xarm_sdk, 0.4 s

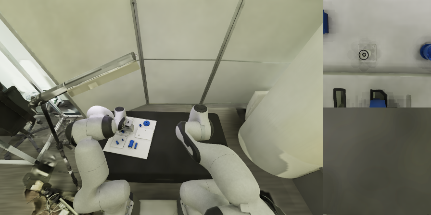R 332 -240 307, 1 0 -100, 2 -100 0, 78. L 544 303 40, -8 10 -99, -21 -97 -8, 11. Camera -121 -32 1116, 66 -2 -75, -3 -100 0
right.set_servo_cartesian([331.8, -239.7, 306.6, 180.0, -0.7, 1.0])
right.set_gripper_position(848)
left.set_servo_cartesian([543.7, 302.8, 39.6, -175.2, 5.9, -11.9])
left.set_gripper_position(125)

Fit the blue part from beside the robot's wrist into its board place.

right.set_gripper_position(850)
left.set_servo_cartesian([549.9, 296.2, 36.2, -175.3, 5.9, -11.9])
left.set_gripper_position(0)
